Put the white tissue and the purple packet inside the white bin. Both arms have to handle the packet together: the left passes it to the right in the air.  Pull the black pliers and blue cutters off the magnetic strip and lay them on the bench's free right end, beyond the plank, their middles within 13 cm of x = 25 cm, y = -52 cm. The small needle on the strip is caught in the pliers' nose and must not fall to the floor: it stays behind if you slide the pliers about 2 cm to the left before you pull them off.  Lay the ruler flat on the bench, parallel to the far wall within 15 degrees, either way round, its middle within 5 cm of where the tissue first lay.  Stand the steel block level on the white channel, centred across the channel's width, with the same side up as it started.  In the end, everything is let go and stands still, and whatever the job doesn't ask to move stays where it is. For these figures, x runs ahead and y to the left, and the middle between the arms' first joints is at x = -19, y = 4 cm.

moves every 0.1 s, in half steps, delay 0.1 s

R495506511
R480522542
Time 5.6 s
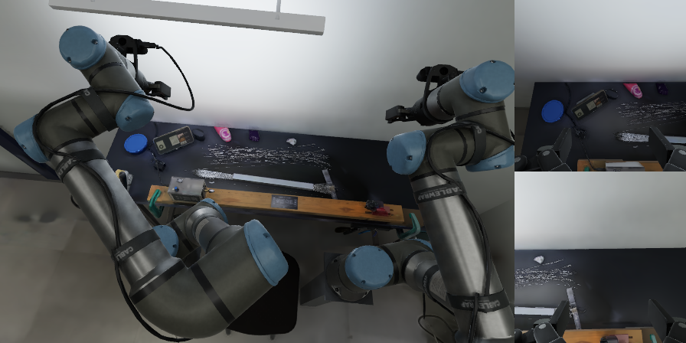C560 R610658384506589546600498491088 L426654400504587549600499493088

R456550587498504500500
R428582628498506500500
R402614650498508502500
R377644657498508502500
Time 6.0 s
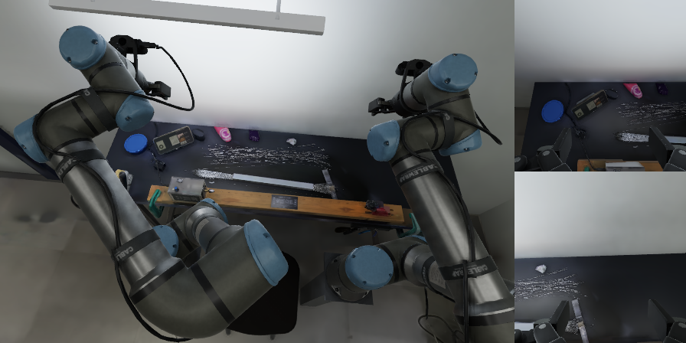C560 R601668400507589545599498489088 L426654400504587549600499493088

R358670651498510502500
R342692632498510500500
R338706606500510500500
R341710576502510500500
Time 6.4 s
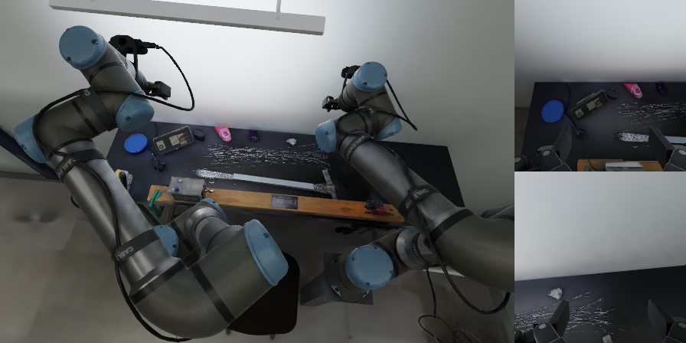C560 R575698426508589544599499483088 L426654400504587549600499493088

R356702548502508500500
R376682522502508500500
R400656506502506500500
R427620495504506502500
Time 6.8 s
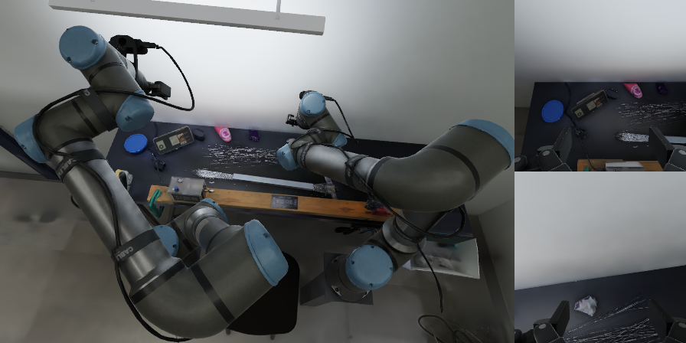C560 R550733435511589545598499478088 L426654400504587549600499493088

R457576494
R482532496
R496508498
hold
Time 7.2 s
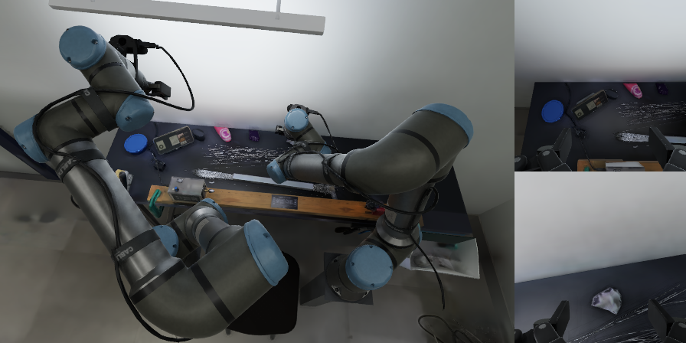C560 R542746434511588546597500476088 L426654400504587549600499493088

hold
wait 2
R500510504500496500473
R501518508500494500473
R503526510500492500474
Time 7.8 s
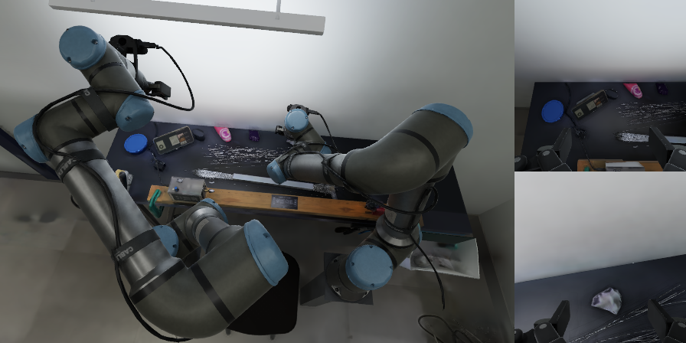C560 R542747434510588546597500477080 L426654400504587549600499493088

R503526510500494498489
R503528506
R500528504498496500500
R500526504
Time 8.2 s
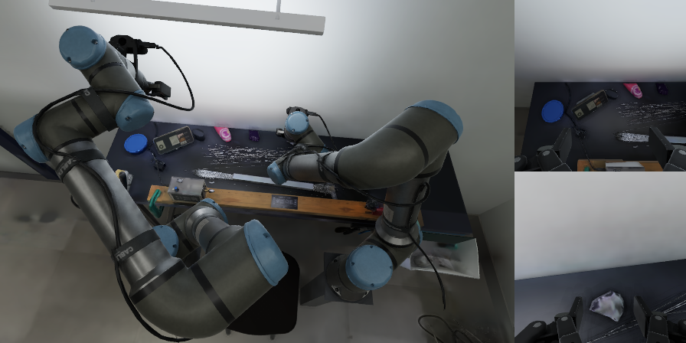C560 R543751436509588546598500481061 L426654400504587549600499493088

R502526500
R502522500
R502518500
R500512500
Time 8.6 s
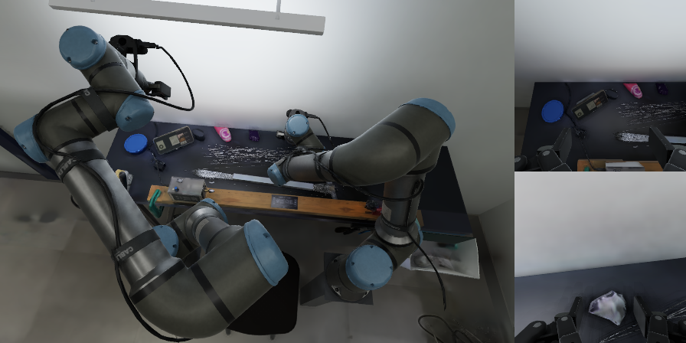C560 R543755436508588546598500482061 L426654400504587549600499493088

R500508500
R500504500
hold
R500502500500500500460
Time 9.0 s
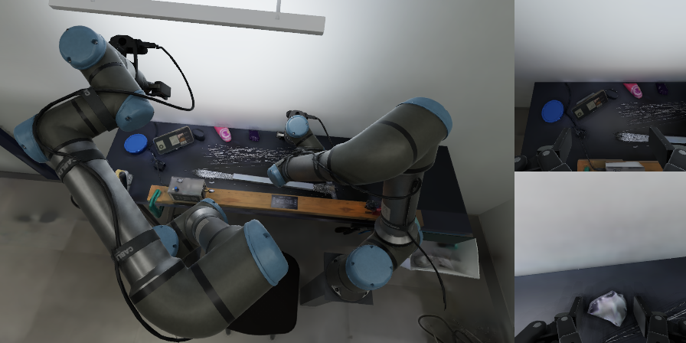C560 R543756436508588546598500482061 L426654400504587549600499493088

R500502500500500500460
R500502500500500500460
R500500500500500500460
R500500500500500500460
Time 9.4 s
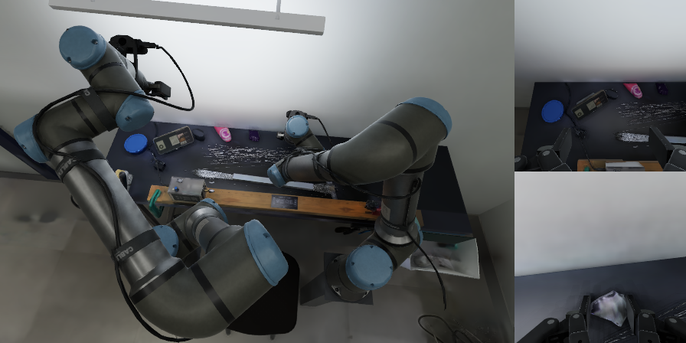C560 R543756436508588546598500482044 L426654400504587549600499493088

R500500500500500500460
R500500500500500500460
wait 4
R500488500
R500476500
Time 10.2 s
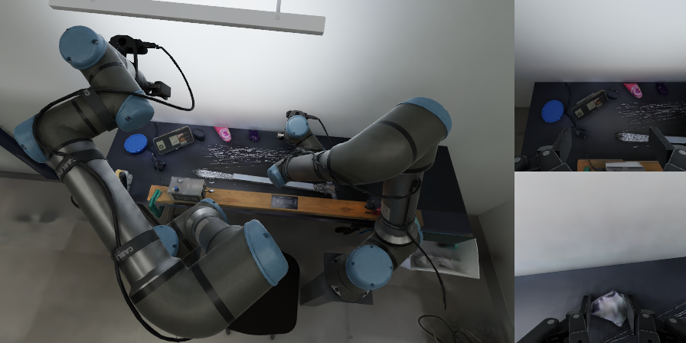C560 R543756436508588546598500482044 L426654400504587549600499493088

R508444475500510500490
R513422452500518500490
R524408433502520500490
R530410435502516500490
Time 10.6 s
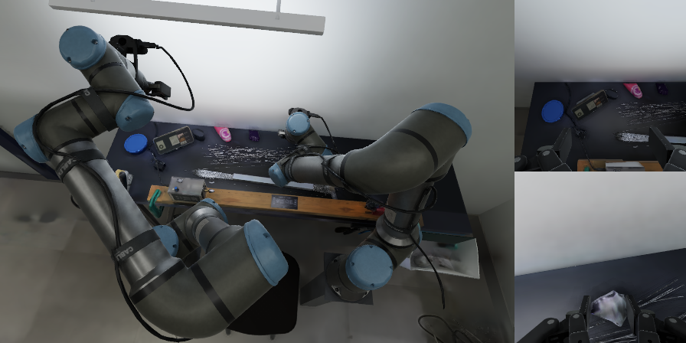C560 R545747431512589545597500475044 L426654400504587549600499493088

R538414434502512500490
R544414435500512500490
R546416435500510500490
R546414437500508500490
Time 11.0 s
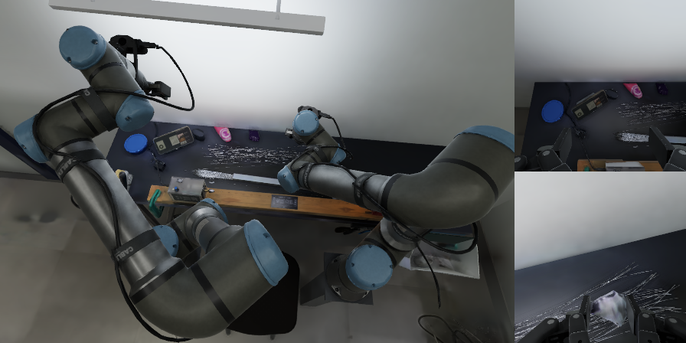C560 R551731419516588544595500467044 L426654400504587549600499493088

R528446461
R512476483
hold
hold
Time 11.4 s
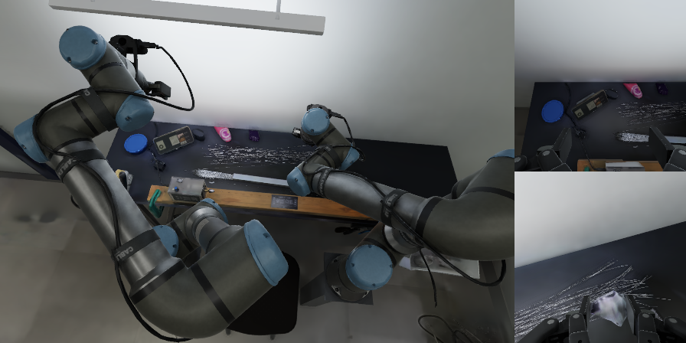C560 R556723412517588544594500465044 L426654400504587549600499493088

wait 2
R506500501500504502490
R520502504500510504490
R545506510499522506490
R572512513499534510490
R596518515497546514490
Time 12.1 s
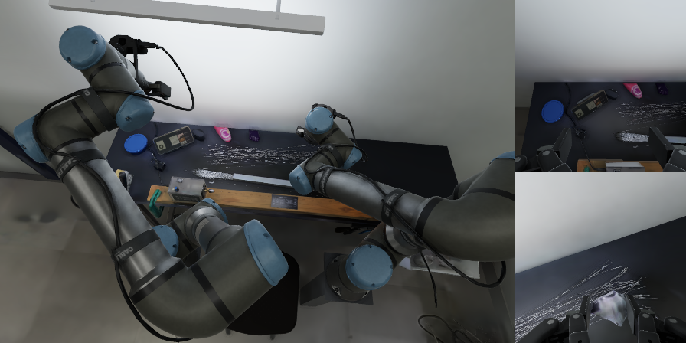C560 R561723413518589542590502457044 L426654400504587549600499493088

R616520513500556516490
R635524507498568518490
R653524501500576520490
R670528489500584524490
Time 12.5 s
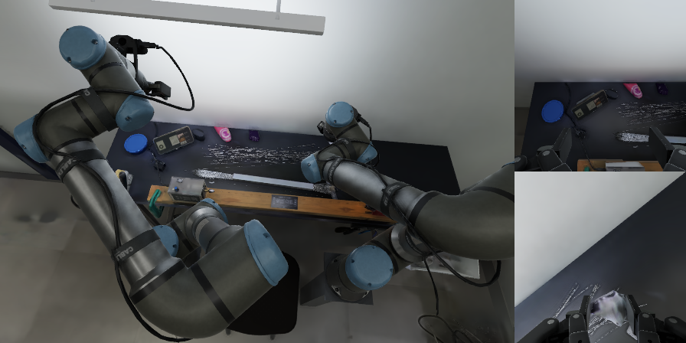C560 R583727415523591534569510428044 L426654400504587549600499493088

R683530478502592524490
R689532463505598526490
R696532449505604526490
R698534430507606525490
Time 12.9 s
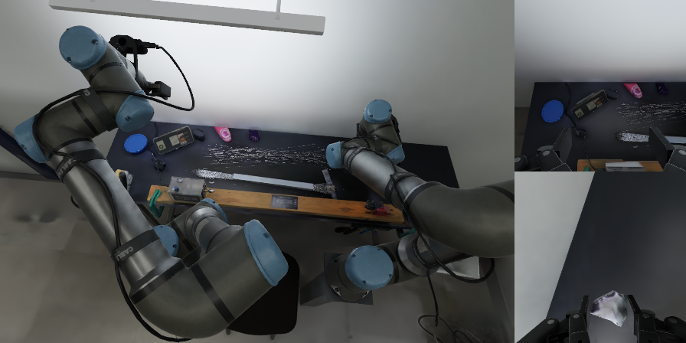C560 R616733410525595521515518403044 L426654400504587549600499493088

R696534412506610523490
R691534397508614523490
R683532382510616523490
R674532368510616523490
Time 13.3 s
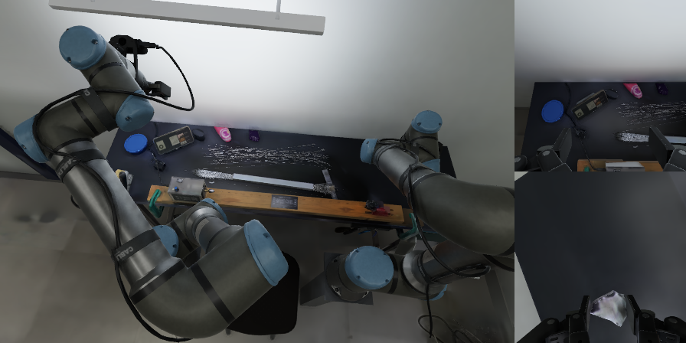C560 R651739394521597509447519417044 L426654400504587549600499493088

R661532356510614521490
R646530347510612521490
R627528341512608519490
R611526340512604517490
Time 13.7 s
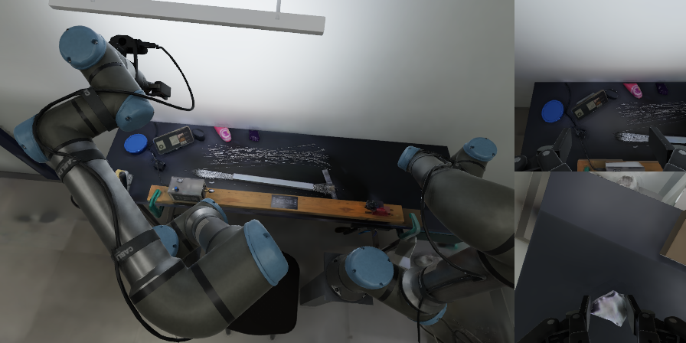C560 R679745368512599504404512474044 L426654400504587549600499493088

R595526340512600515490
R579524346510594515490
R564520353509588513490
R551518366509580511490
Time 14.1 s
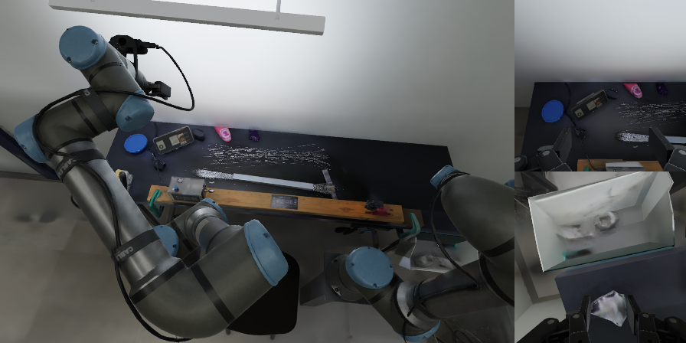C560 R696749339505600505407502536044 L426654400504587549600499493088

R536516380509570509490
R528514397507558509490
R520510416505546508490
R514508438505534506490
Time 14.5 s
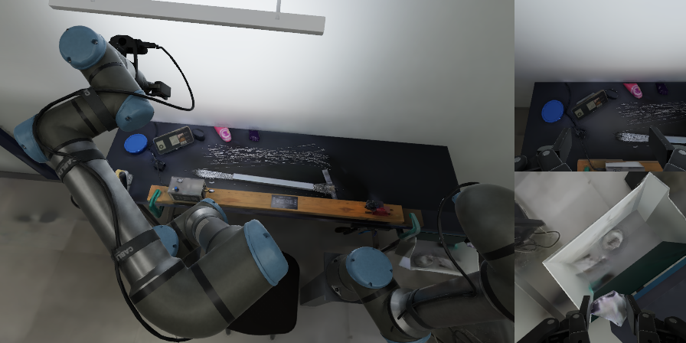C560 R702752318502600509430495571044 L426654400504587549600499493088

R506504463504520504490
R503502486502510502490
hold
hold
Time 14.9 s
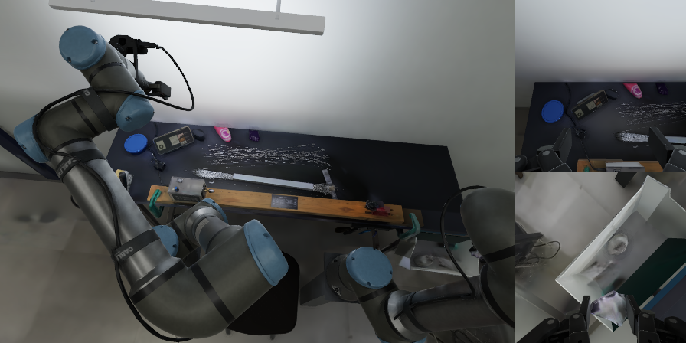C560 R703753311501599511439492579044 L426654400504587549600499493088

hold
hold
R504514504
R513546511
R522592520
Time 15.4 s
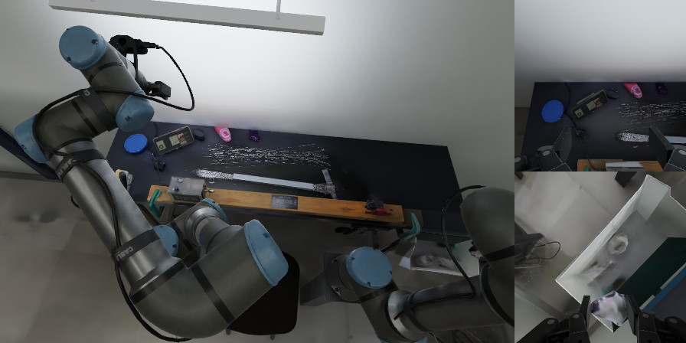C560 R704754312501599510440492579044 L426654400504587549600499493088

R524634524
R518660524
R506668520
R493658515
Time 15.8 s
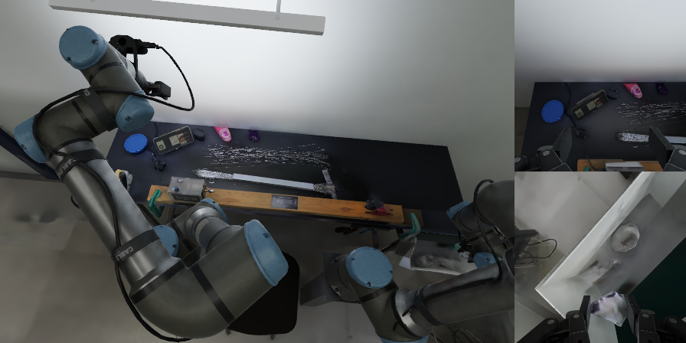C560 R708777316501599511439492579043 L426654400504587549600499493088

R487630509
R486588503
R492540501
R498510500
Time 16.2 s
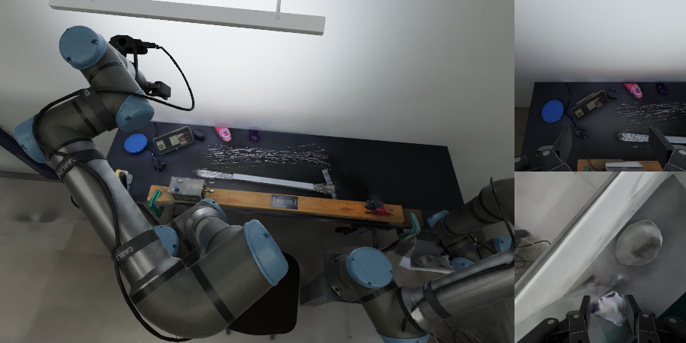C560 R706799318501599510439492579043 L426654400504587549600499493088

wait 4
R500508502
R501518506
R501526506
R500526504
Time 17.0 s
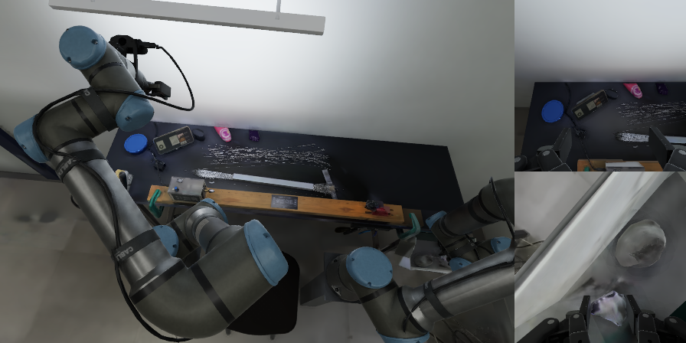C560 R706801318501599510440492579043 L426654400504587549600499493088

R500526502
R500526502
R500520500
R500514500
